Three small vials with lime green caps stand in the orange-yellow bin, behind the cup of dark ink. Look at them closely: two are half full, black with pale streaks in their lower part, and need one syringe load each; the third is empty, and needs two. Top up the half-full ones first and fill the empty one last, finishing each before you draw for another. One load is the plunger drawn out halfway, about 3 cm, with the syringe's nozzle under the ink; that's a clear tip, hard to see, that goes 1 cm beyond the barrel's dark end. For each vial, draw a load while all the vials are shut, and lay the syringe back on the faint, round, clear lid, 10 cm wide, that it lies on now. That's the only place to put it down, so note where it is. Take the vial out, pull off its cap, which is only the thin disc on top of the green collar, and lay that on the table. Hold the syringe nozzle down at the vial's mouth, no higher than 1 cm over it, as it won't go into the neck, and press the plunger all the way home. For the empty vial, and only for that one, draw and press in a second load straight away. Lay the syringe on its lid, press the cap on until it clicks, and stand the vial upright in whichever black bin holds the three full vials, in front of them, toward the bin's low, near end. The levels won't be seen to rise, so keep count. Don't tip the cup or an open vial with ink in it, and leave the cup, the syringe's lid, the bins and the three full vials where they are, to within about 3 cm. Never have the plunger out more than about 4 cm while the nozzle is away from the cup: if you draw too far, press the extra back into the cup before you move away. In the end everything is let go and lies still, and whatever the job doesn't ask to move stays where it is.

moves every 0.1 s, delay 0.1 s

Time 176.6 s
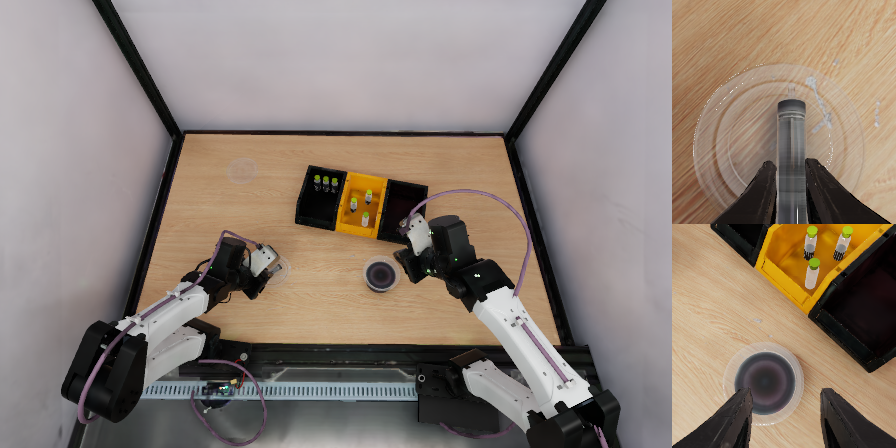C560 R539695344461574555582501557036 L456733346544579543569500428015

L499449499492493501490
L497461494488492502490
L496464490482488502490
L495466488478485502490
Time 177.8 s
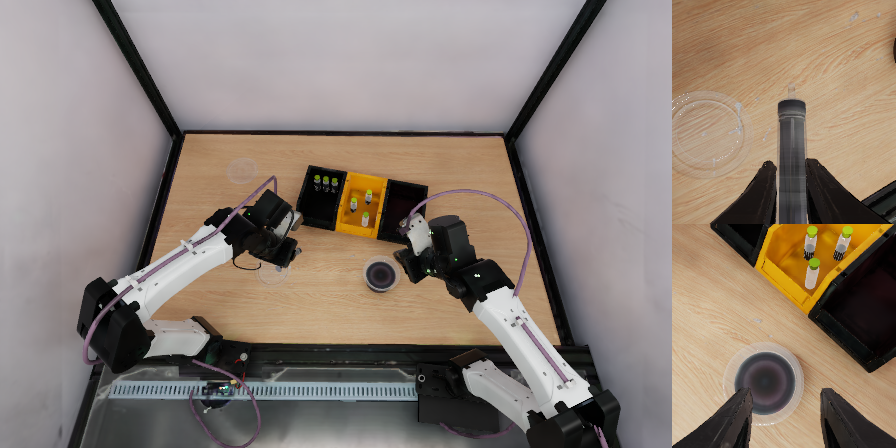C560 R539695344461574555582501557036 L474707345531593517589477461015

L526494494483480502490
L523494495486484502490
L528496493485484501490
L528495491482483502490
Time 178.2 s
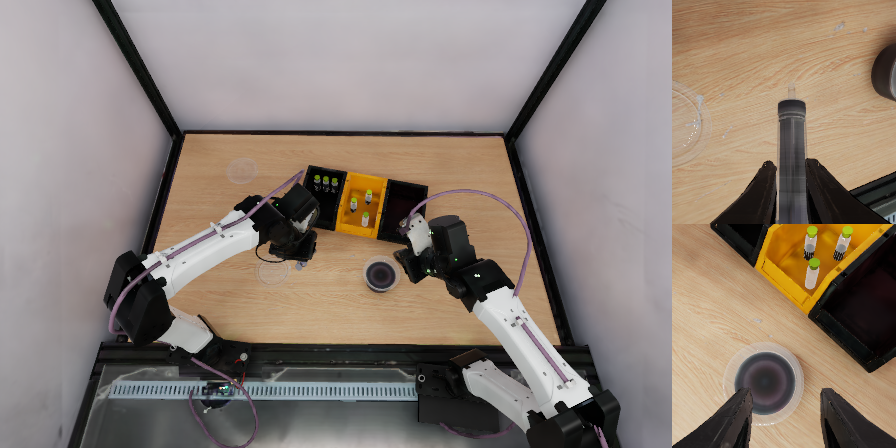C560 R539695344461574555582501557036 L484707345527596508595475481015

L525493492485486501490
L531494491483486500490
L530495488481484501490
L524493490484487501490
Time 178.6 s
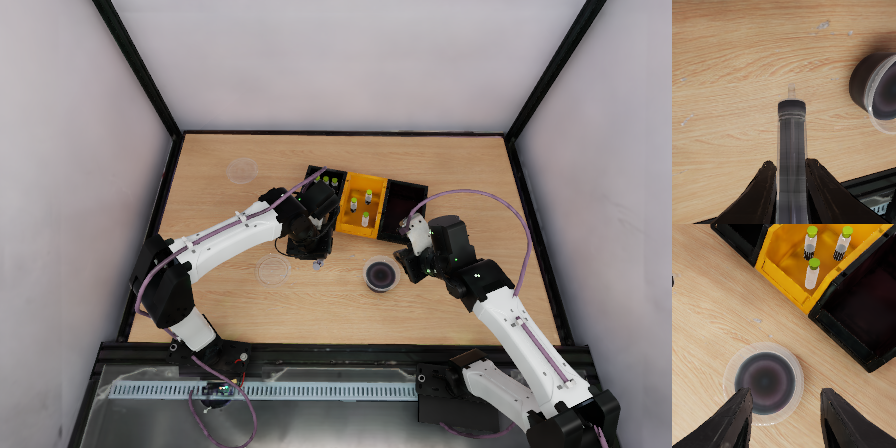C560 R539695344461574555582501557036 L493707345526596501596474495015

L529494490482486501490
L529494487480484502490
L525493489483487501490
R503505492498498499500 L529494488482486501490
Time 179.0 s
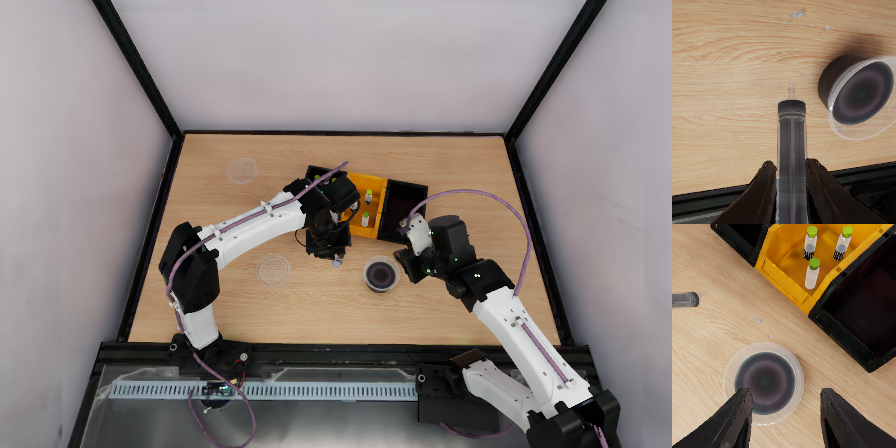C560 R539695344461574555582501557036 L504707346527596491596474511015

R505509484497496497500 L529494486479485502490
R505510483497496497500 L525492489483487501490
R507516474495493495500 L528494487481487502490
R510523467492492494500 L528494484479485503490
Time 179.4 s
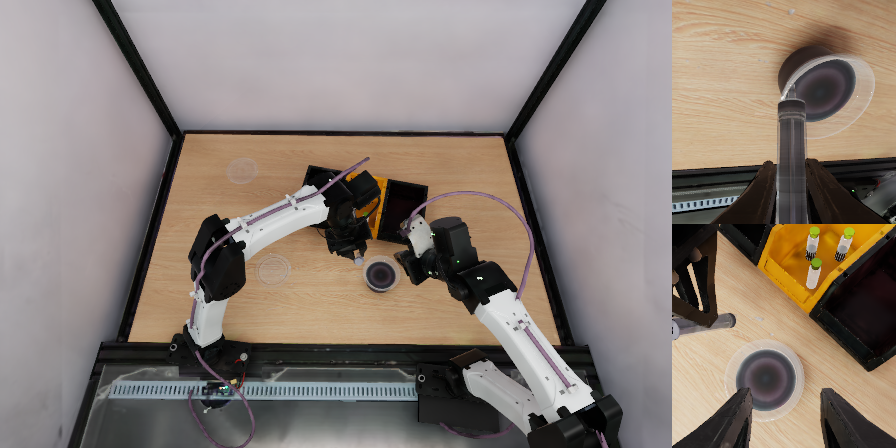C560 R539694342460573555581500559036 L515708345530594483593475527015

R509525470491493494500 L524491487482488502490
R511528464490491493500 L526494486480487502490
R514530460489490492500 L525495484478485503490
R513529463490491492500 L521494487481488503490
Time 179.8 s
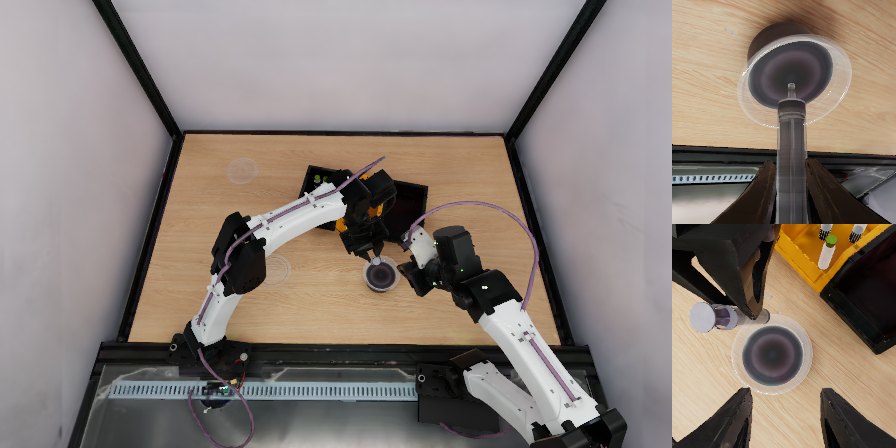C560 R541697335460577550577499564036 L525708345533591474589480541015

R509522472492494494500 L518502486479486503490
R505517482493496496500 L513509484477485504490
R503515488494497497500 L508518486477485503490
R503514489494498498500 L506522489480486501490
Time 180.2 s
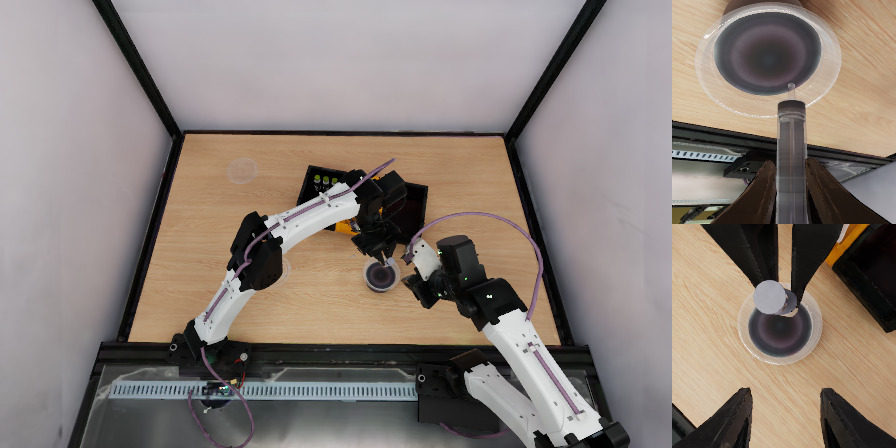C560 R543700330461580546574497568036 L532711343535587465583489555015

R502514490495498498500 L503522492483489500490
R502513490495498498500 L502519493487492499490
R502512491495499498500 L503511497492495498490
R501507494497499499500 L501510499494497498490
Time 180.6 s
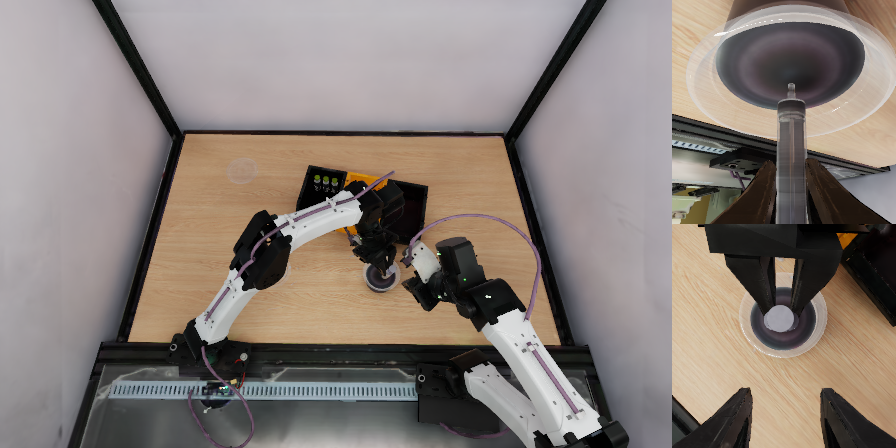C560 R544703329462582543573498569036 L533720340537582457577498563015

R501503497 L499507499495498499490
L498507499495499499490
L497507498495499500490
L496508498495499501490
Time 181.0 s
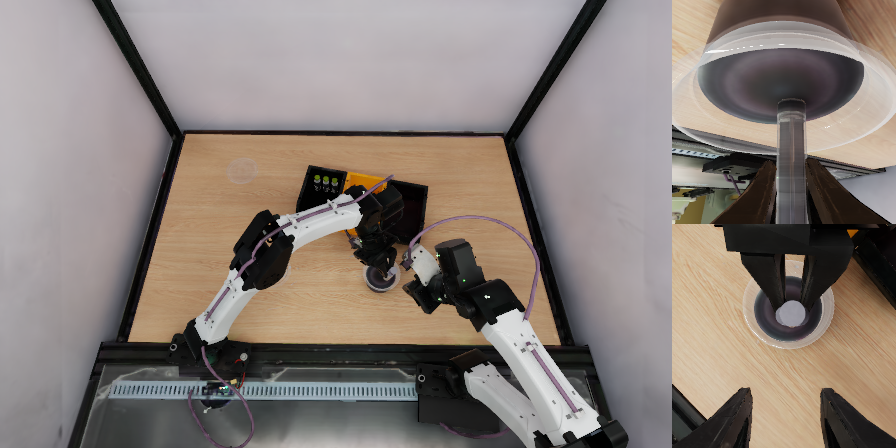C560 R544704327462583541572499569036 L534723340539582458577496564015

L495510497494499501490
L494508497494499501490
L494505497494499501490
L495502497495499501490
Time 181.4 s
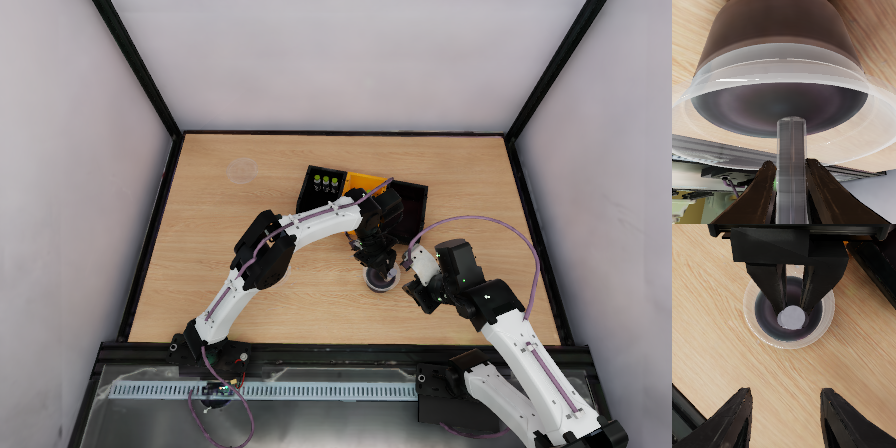C560 R544704327462583541572499569036 L535725340539582458577496564015

L495500498495499501490
L494500497495499501490
L494499497494499502490
L494500497495499502490
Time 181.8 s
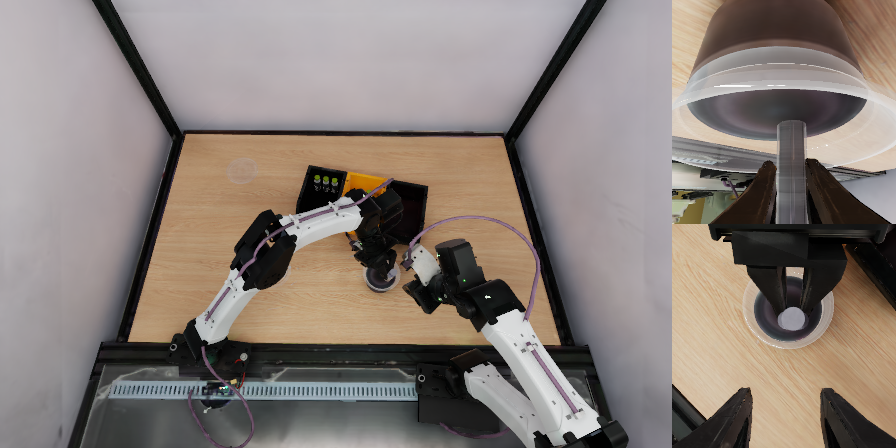C560 R544704327462583541572499569036 L535726340540581457577496564015

L495499499496499501490
L496498500
L497498499
L498499499
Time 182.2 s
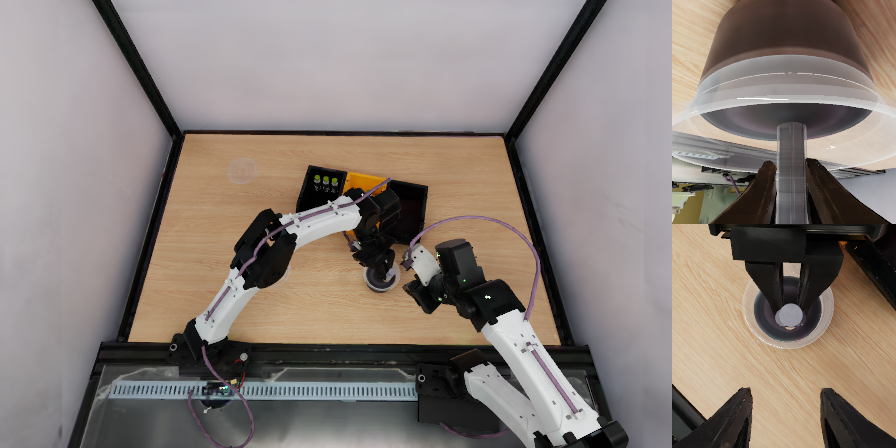C560 R544704327462583541572499569036 L534726340540580455576499565015

hold
hold
hold
hold
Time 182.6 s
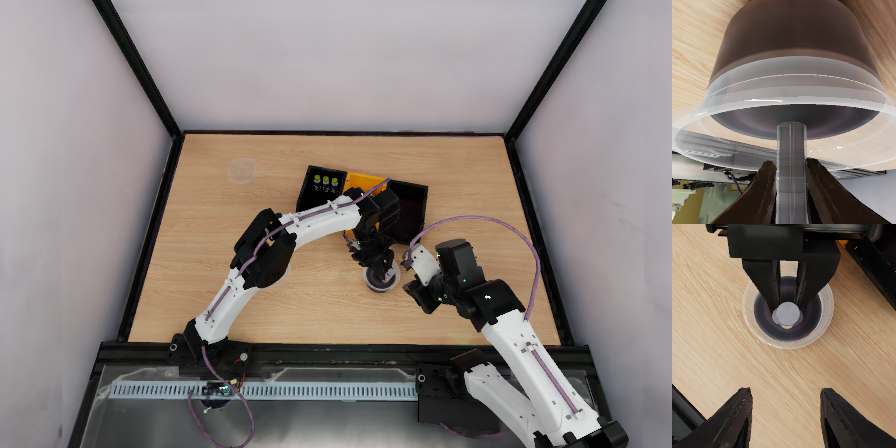C560 R544704327462583541572499569036 L533726340540580454576500565015

R494502507
R489504513
R481507521
R478508527
R481505524
R485502524504503502500
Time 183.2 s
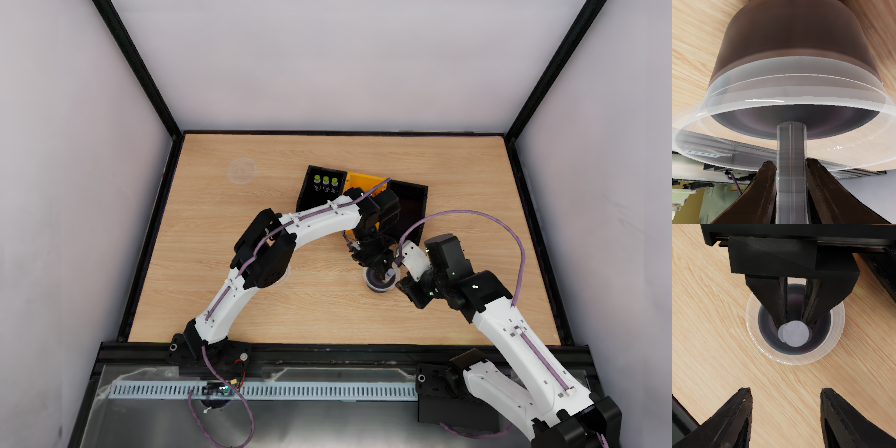C560 R539709331462585535570502571036 L533726340540580454576500565015

R487499522506504502500
R488501520505503502500
R490504516503503501500
R493505513503503501500
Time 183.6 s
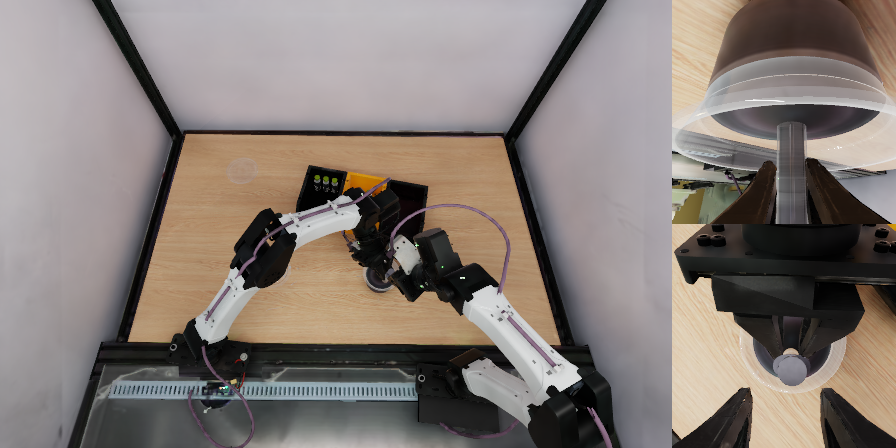C560 R536710336461584538571501571036 L533726340540580454576500565015

R495506509502503500500
R495508507
R495508507
R496509507
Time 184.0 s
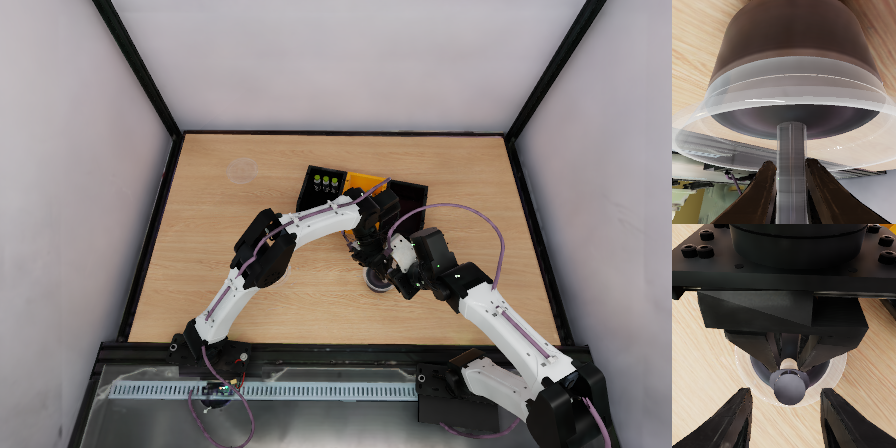C560 R535712337461583539571501570036 L533726340540580454576500565015

R496508507
R497505506
R497502506
R498500505
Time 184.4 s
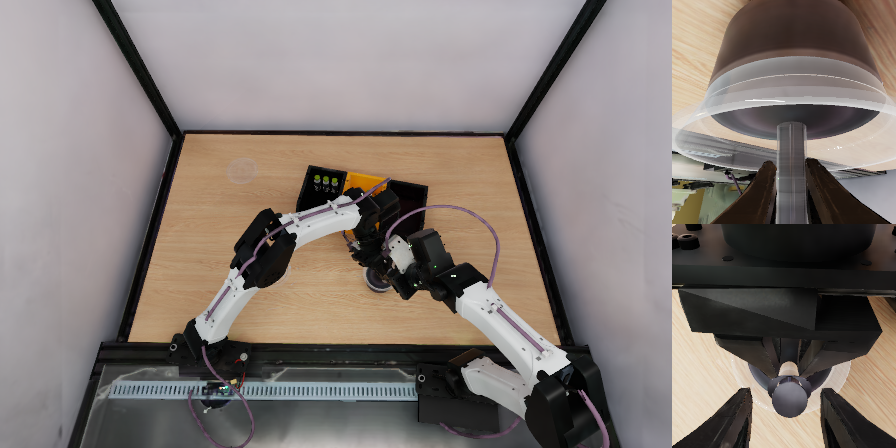C560 R534714337461583539571501570036 L533726340540580454576500565015

R498500504
R499501503
R499501503
R499501503
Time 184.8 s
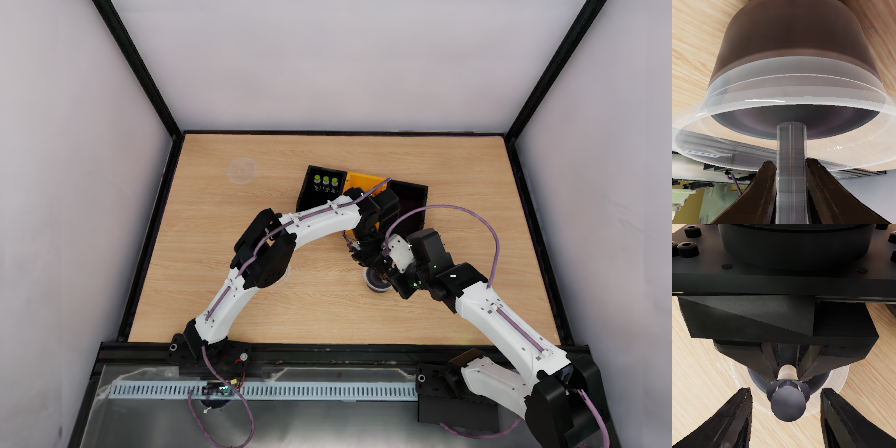C560 R534714338461583540572500570036 L533726340540580454576500565015

R499501502
hold
hold
hold
